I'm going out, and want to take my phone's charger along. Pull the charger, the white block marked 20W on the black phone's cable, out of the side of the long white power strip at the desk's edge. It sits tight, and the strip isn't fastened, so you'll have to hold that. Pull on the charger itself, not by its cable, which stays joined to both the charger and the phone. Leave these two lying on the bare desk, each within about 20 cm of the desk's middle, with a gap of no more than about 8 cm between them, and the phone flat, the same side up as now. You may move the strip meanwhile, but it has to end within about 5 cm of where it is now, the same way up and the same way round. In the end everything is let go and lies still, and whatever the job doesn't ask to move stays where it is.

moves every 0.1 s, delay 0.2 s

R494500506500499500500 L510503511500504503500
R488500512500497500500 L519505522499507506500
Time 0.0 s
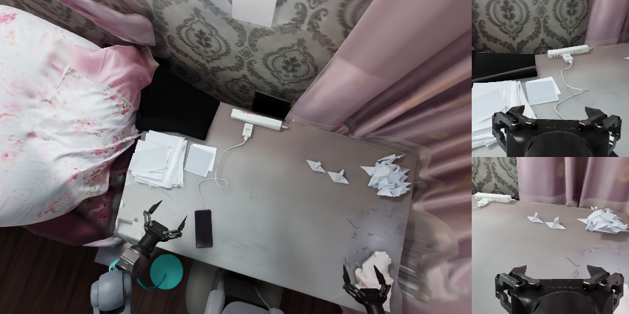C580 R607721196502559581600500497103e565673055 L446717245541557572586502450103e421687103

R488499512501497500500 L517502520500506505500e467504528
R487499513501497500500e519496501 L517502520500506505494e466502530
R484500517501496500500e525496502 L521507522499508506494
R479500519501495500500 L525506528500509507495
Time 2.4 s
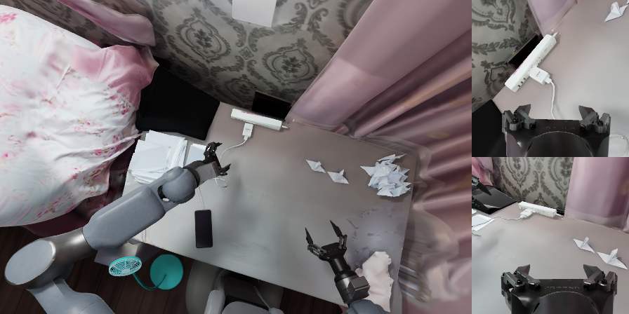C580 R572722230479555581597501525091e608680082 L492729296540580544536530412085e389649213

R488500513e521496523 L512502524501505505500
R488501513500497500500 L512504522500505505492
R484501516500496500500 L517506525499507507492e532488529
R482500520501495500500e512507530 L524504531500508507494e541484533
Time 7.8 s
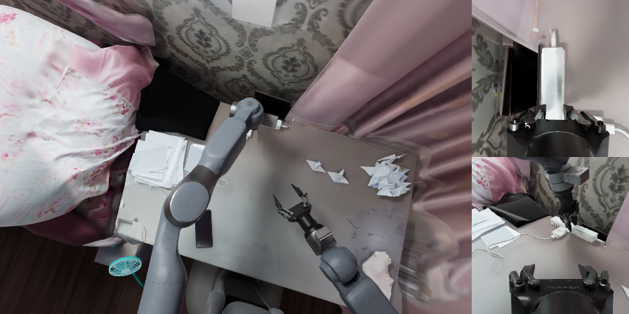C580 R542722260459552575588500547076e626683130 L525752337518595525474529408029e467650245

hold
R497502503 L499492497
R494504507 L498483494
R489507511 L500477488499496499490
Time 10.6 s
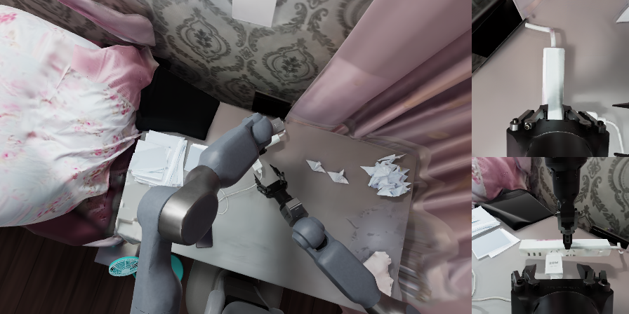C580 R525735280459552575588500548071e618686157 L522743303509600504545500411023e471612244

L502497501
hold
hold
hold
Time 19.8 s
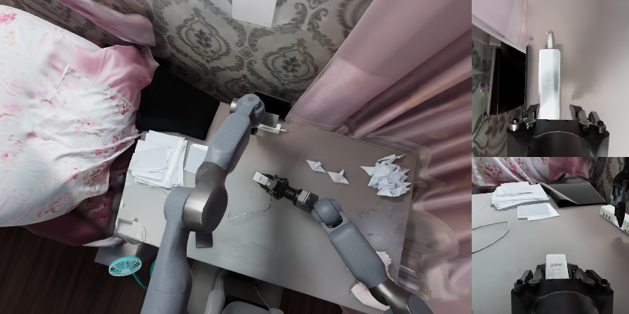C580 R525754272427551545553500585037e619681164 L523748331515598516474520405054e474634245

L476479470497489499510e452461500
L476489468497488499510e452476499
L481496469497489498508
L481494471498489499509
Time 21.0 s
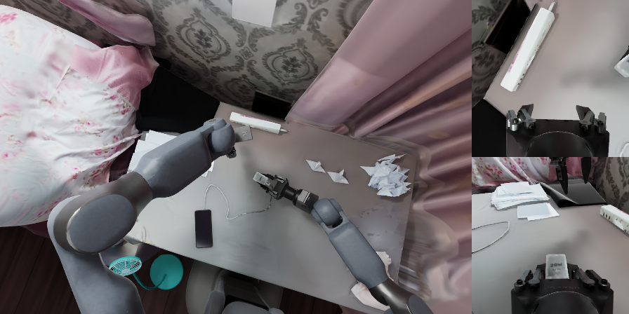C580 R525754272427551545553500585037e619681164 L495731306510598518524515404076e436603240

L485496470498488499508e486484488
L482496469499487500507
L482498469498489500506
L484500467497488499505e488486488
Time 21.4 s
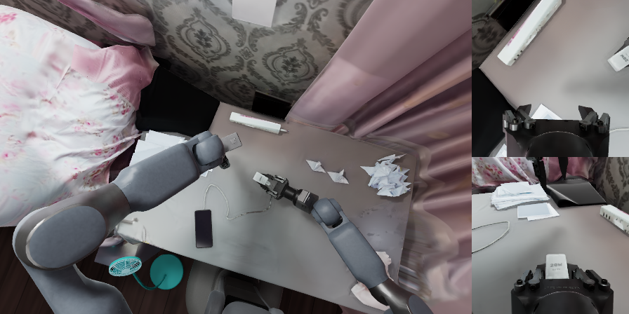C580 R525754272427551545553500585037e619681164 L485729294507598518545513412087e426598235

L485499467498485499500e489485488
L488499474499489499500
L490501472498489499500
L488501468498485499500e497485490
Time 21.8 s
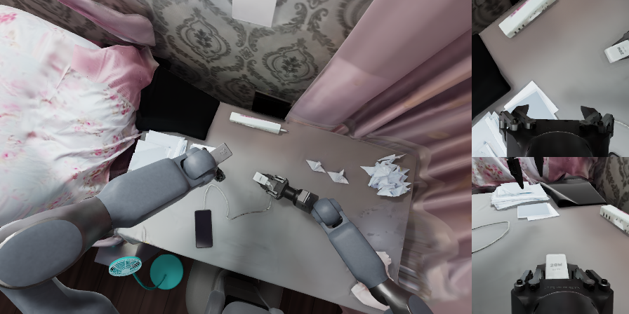C580 R525754272427551545553500585037e619681164 L479729282505599516560510421091e421593231

L491501471498489499500e506481492
L491501472499490500500
L491502468499486500500
L493503469498489499500e502489494
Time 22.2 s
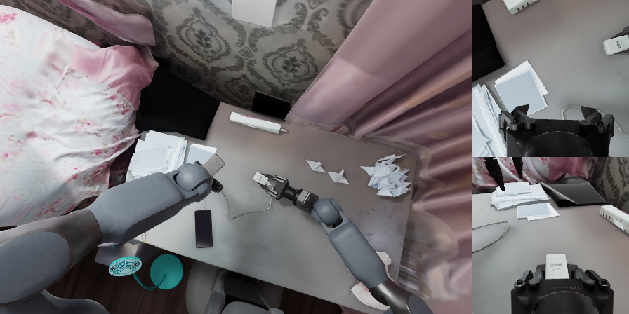C580 R525754272427551545553500585037e619681164 L474730272504599516574508434091e420589228

L494503469498489499506e503489494
L493503467498486500506
L494504467498489500505
L495504468498489499500
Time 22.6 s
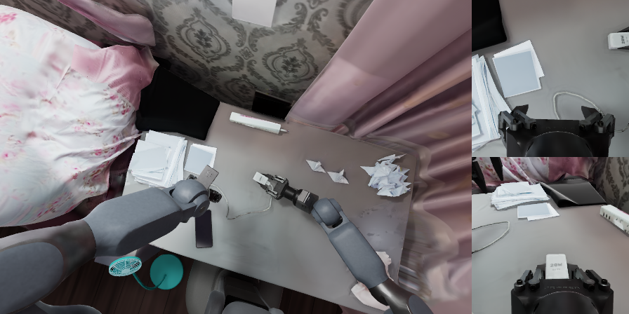C580 R525754272427551545553500585037e619681164 L471731259502599514586505449096e419586225

L494504465498486499500
L495504467498488499500
L495504467498488499500e477514494
L494504465498486499500e471520493
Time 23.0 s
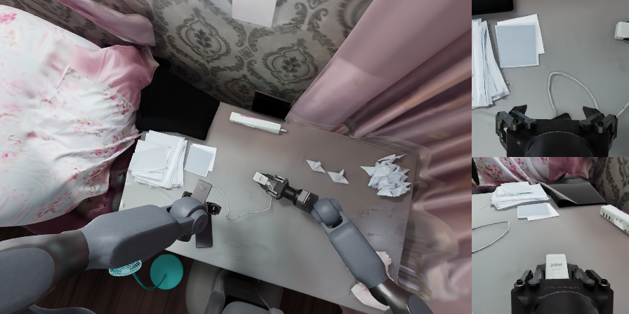C580 R525754272427551545553500585037e619681164 L469733247501599512594503465097e415588224

L497505466498488499500
L498507466498488499506
L497509468498487499506e477526497
L497509470497489499505e473531495
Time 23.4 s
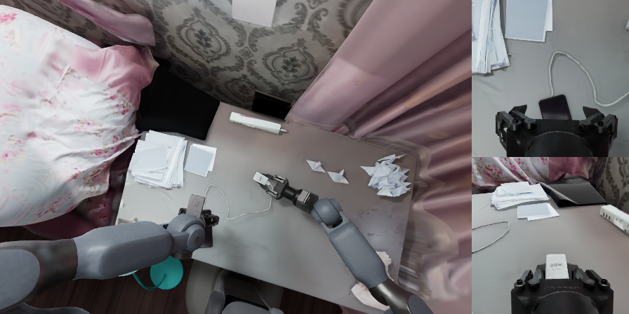C580 R525754272427551545553500585037e619681164 L467735237500599511598502481098e408593222

L501509477498491498500
L501509482499493499500
L499509483498495500500e488523499
L500507487499496500500e484525496
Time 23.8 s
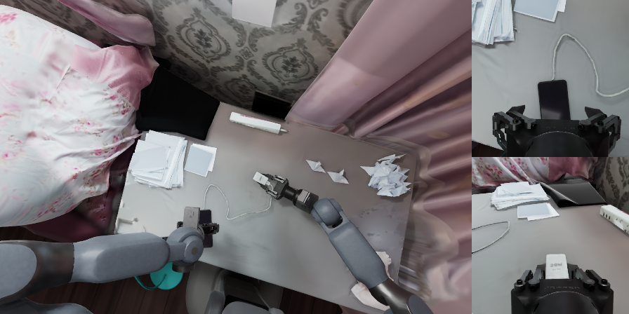C580 R525754272427551545553500585037e619681164 L466739226500600509600500497103e400603221

L501506490499496499500
L501505491499497499500
L500504493499497500500
L501504492499497500500e489518495
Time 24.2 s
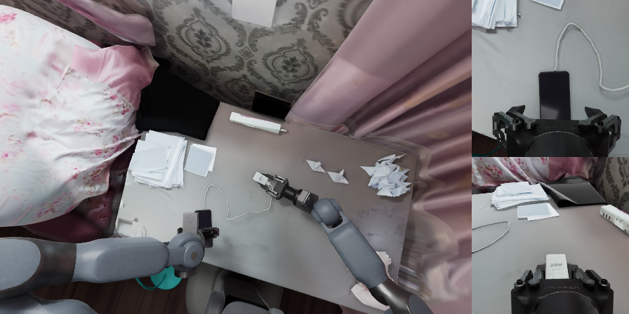C580 R525754272427551545553500585037e619681164 L465742222499600508600500503103e397610221

L501504493e487521493
L500504492499497499500
L500502495
L500500497
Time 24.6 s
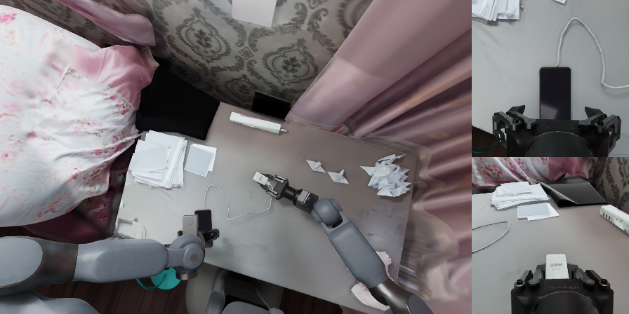C580 R525754272427551545553500585037e619681164 L466743220499600507600500506103e394615220

Le497505498
Le497505498
hold
hold
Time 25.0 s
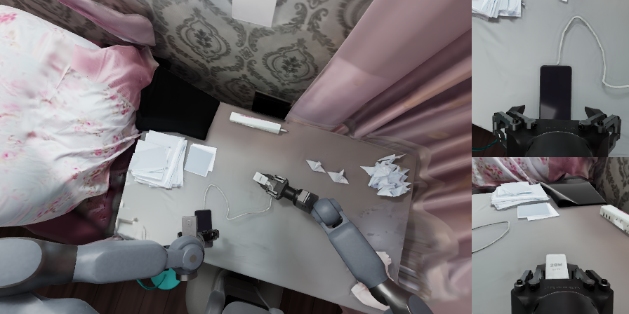C580 R525754272427551545553500585037e619681164 L466743220500600507600500507103e393616219

hold
hold
hold
L501510501
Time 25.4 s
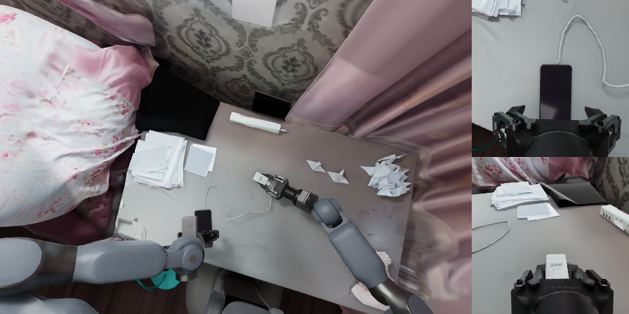C580 R525754272427551545553500585037e619681164 L466743219500600507600500507103e394617220

L501520501
L500526501500499500493e505521509
L500527501501499500493e503524507
L499523500500499500492
L499517500
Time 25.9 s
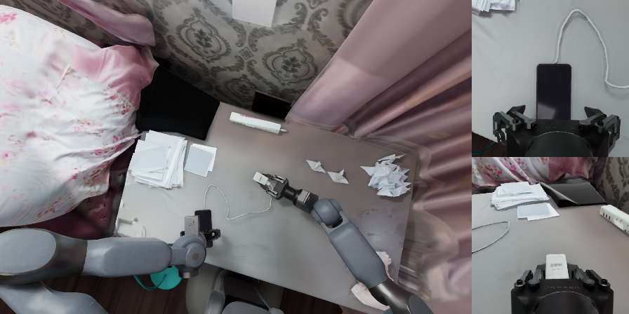C580 R525754272427551545553500585037e619681164 L466752220500600508600499507098e396621223

L499510503
L500507502e497510498
L500504502501500500460e496509497
L499502500500499500460
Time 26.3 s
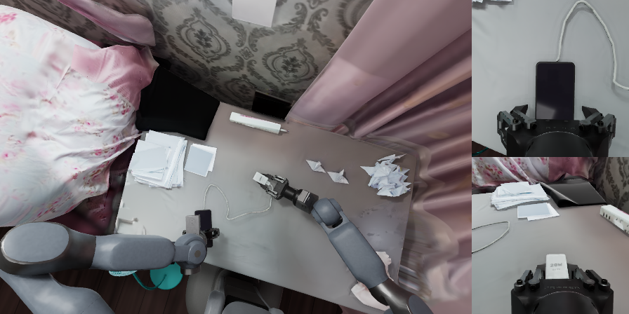C580 R525754272427551545553500585037e619681164 L467757220500600507600499507094e397625224

L499500500500499500460
L499500500500499500460
L499501500500500500460
L500501500500500500460
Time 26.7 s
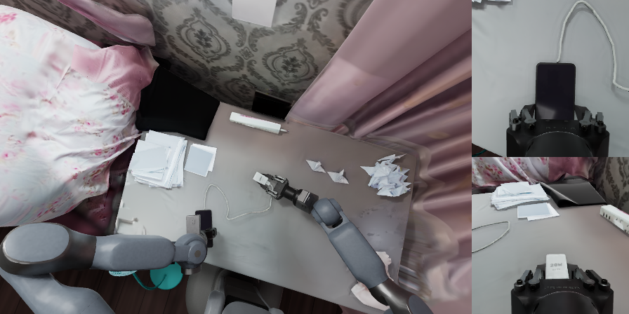C580 R525754272427551545553500585037e619681164 L466757220500600507600499507070e396627223

L500492500
L500483500
L505480502500505500490
L510483504500510500490e497498497
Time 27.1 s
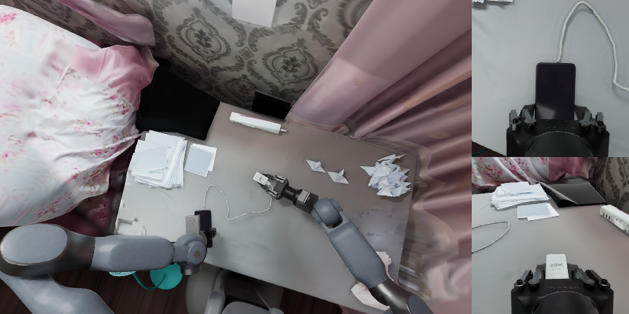C580 R525754272427551545553500585037e619681164 L466754219500600507600500508070e395626223

L513490505501515500490e502502502
L515495505501518499490
L514499503499519500490
L516499508500519500490
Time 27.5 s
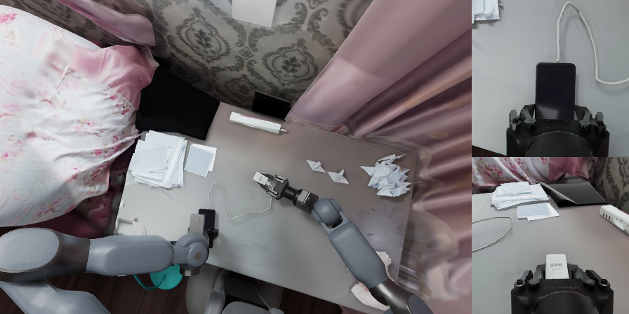C580 R525754272427551545553500585037e619681164 L470750221501600507599499488070e396625223

L516499510501520500490
L516499508501520500490e511500510
L515499508501519500490e510502508
L515500506500519500490
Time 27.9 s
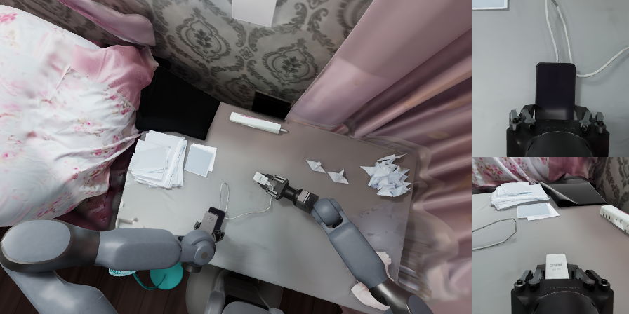C580 R525754272427551545553500585037e619681164 L477749223503600506592500460070e401623228

L515500506500519500490
L515500509500519500490
L515499510500520500490
L514499511501520500490
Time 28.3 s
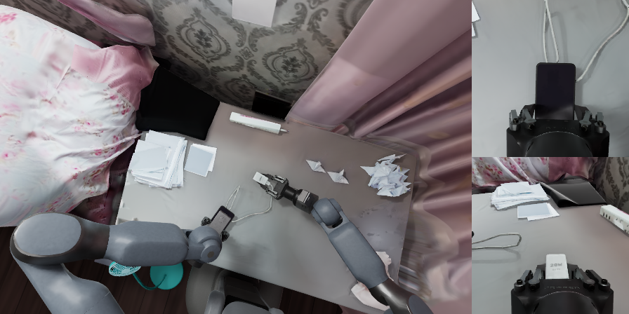C580 R525754272427551545553500585037e619681164 L483750225505600504577499437070e406623231

L514499512501519500490
L513499512501519500490
L516498516501519499490e527479512
L518499518500519500490e533475513
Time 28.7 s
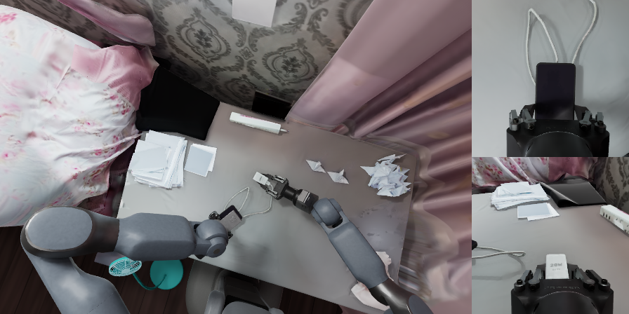C580 R525754272427551545553500585037e619681164 L488750229506600503556499417070e413620235

L516498524501519501490
L515499525501518500490
L515499525501518500490e529481507
L515498526501519500490e536476507
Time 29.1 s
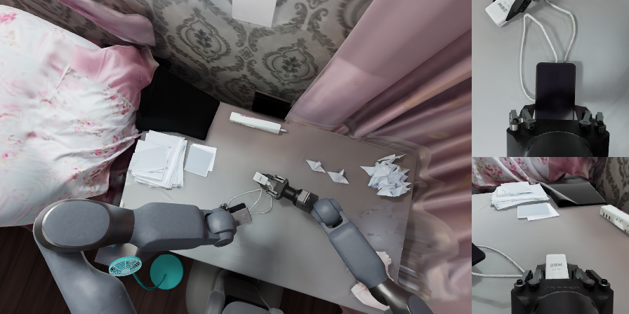C580 R525754272427551545553500585037e619681164 L495750235507600501530498405070e424613239

L514498528502519500490
L513499528502518500490
L514501524501519500490e537482503
L512501522501517500490e541480502
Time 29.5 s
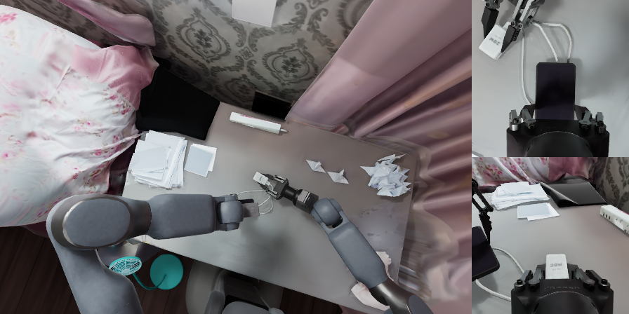C580 R525754272427551545553500585037e619681164 L502750243507600499503499400070e436607241

L506500518502511501490
L502505511501504501490
L502509505e521496501
L502510503e523495500
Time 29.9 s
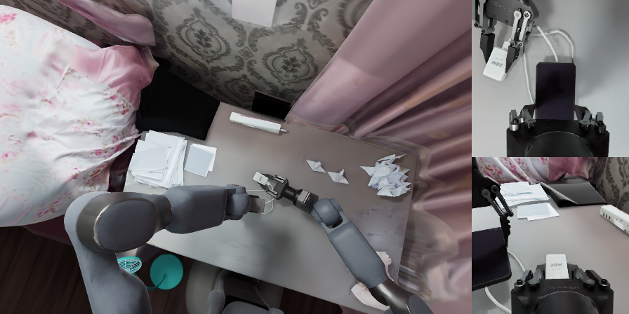C580 R525754272427551545553500585037e619681164 L505751249507600498486499401070e447603242

L500507505
L501505506
L502506504
L502506503e512500500
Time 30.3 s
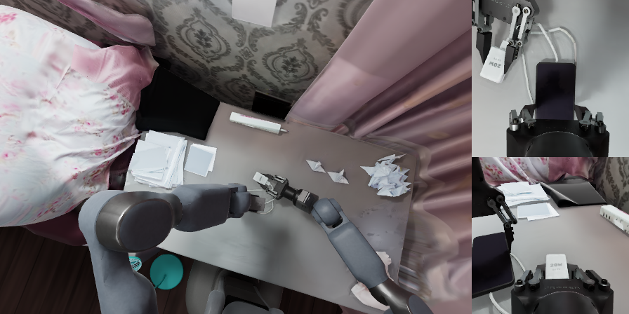C580 R525754272427551545553500585037e619681164 L505754249507600498486499401070e452602243

L502506504e513499500
L499504504
L498502504
L497502504
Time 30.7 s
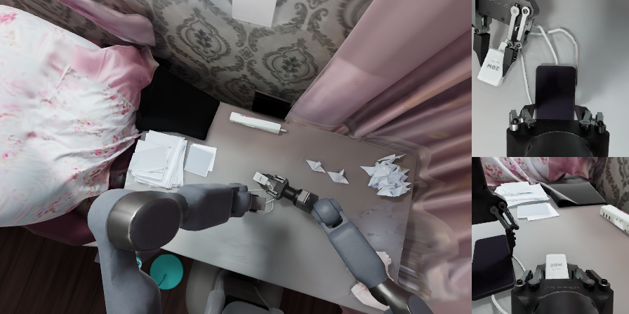C580 R525754272427551545553500585037e619681164 L507756249507600497486498401070e455603243

L498501503
L498501503
L498501502
L498501502
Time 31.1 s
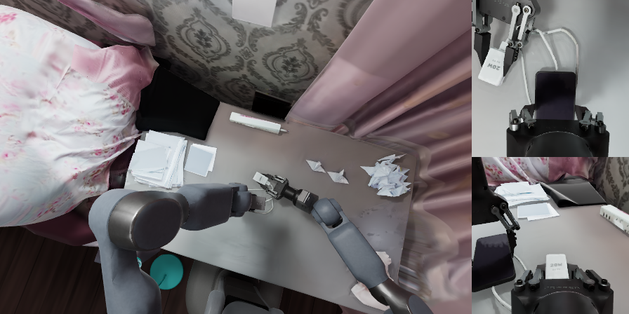C580 R525754272427551545553500585037e619681164 L506756249507600498486499401070e455603243

L499501502
L499501501
L499500501
L499500501
L499500501
L499500501
L499500501
L499500501
R504495500 L499494501
R507490500 L499488501
R516485498 L500484501
R523479499 L502483498
R530480499 L503489498500501499490
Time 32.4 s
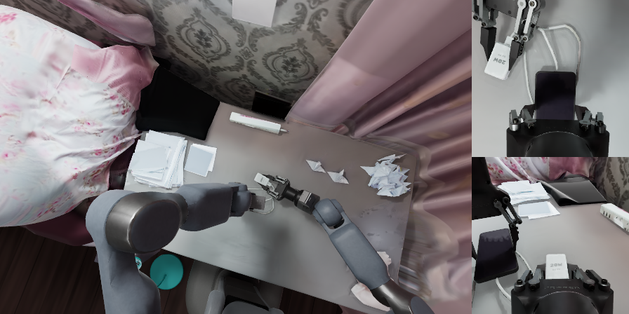C580 R528753270427552544552501585037e621680163 L505754251506600499486500401070e455601242

R531483498502499501490 L503494498500502499490
R533488495 L503497498499503499490
R524489499e507497488 L503497498e506495498
R523490495e507497485 L503498501500502499490e506495498
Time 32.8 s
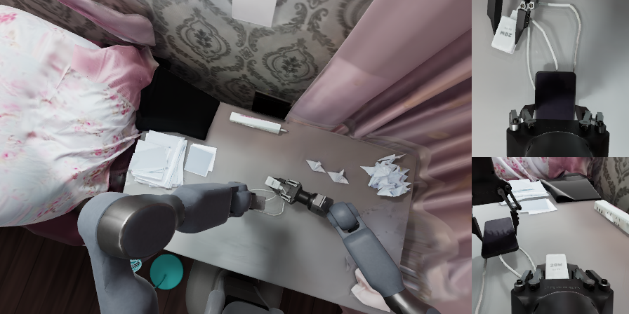C580 R540751266427553543551501586037e626676157 L505751251506600499484500401070e454598241

R523490487 L503497502500504500490
R530491483501499501490 L502497502500504500490
R518489491 L503497501
R516489490 L502498501499503499490
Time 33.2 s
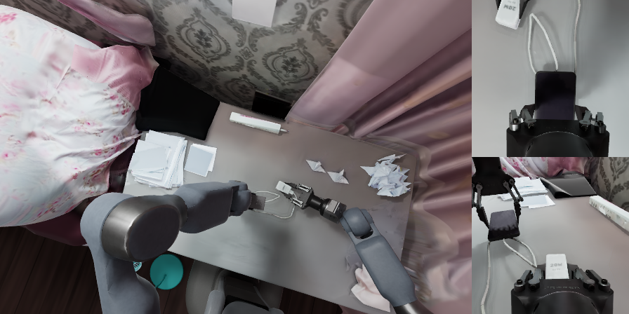C580 R551751260427553543551501586037e630673150 L505751252506600499480500402070e456597241

R519489483502499501490 L503498501499504499490
R524491477 L502497503500504499490
R514490486e505496482 L503497500500503500490
R512490485e504496481 L502498500500503500490e495502501
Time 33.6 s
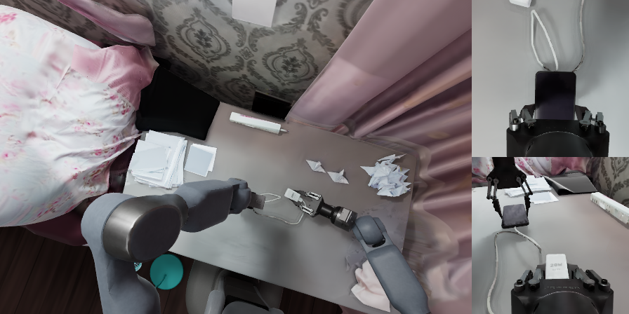C580 R560750251426553542550501587037e633669143 L505751253507600498476500403070e456597241

R515490480502499501490 L502498501499504500490e493503501
R521492474 L502498501499503499490
R512491485502499501490 L503498500
R511491485 L503498499499503499490
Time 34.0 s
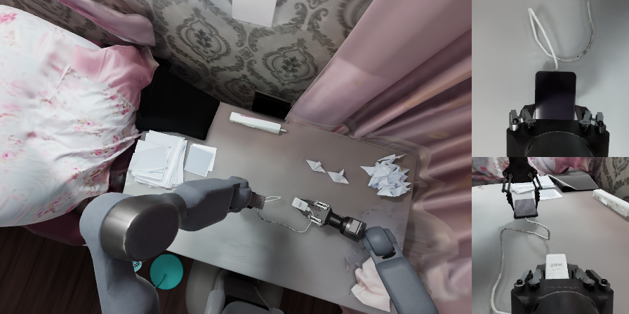C580 R567750242426553541549501587037e636666135 L505751254506600498471500404070e455598241

R515490480502498501490 L503498500499504499490
R521493475 L502498502500504500490
R512492485 L502498501500503500490
R508492488 L503497500500503499490e493502501
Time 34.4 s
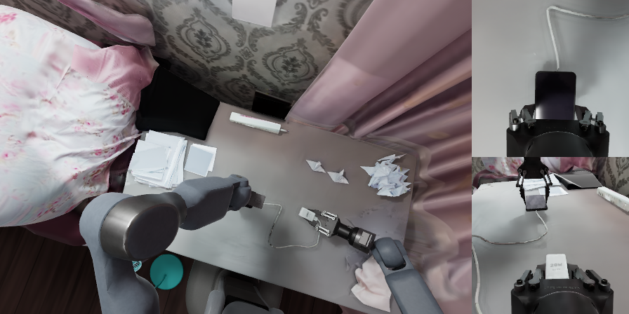C580 R573750232425553540548501588037e638661129 L505751255506600498467500405070e455598241

R508491489 L502497501e491503501
R509492490 L503498499499501499490
R506492493e500497491 L503499498499502500490
R504492496502499502490e500499493 L503498499
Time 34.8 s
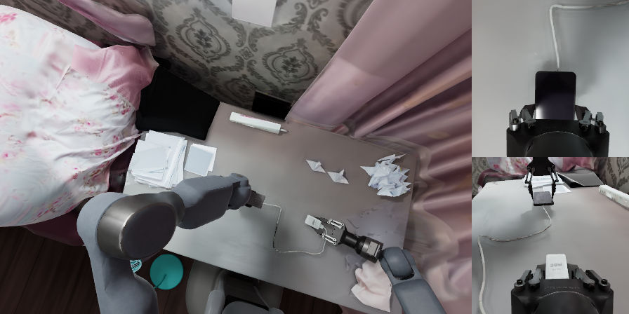C580 R578750225425553540548501588037e639657124 L505751255506600498465500406070e454598241

R504492498 L503498498
R505493500 L503498498
R504493500 L503498498499502499490e495503501
R503493500 L503499499e494503501
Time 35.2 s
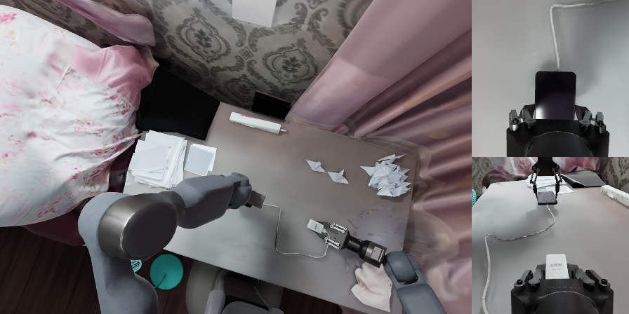C580 R579750222424552539547501588037e639656122 L505750255506600497464500407070e454598241

R503492500 L501500500
R503493500
R501493502
R499492504
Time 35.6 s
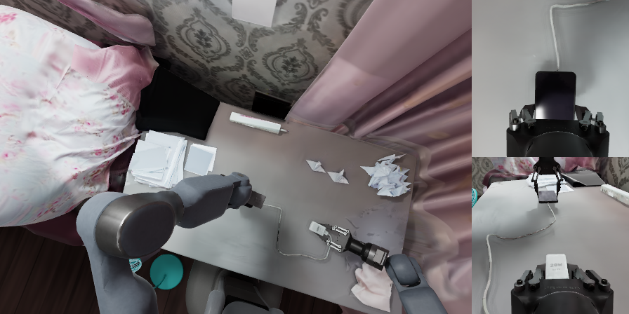C580 R581750220425552539547501588037e640655121 L506750255507600497462500407070e453599241

R499492505
R499492506
R498492506
R498492506
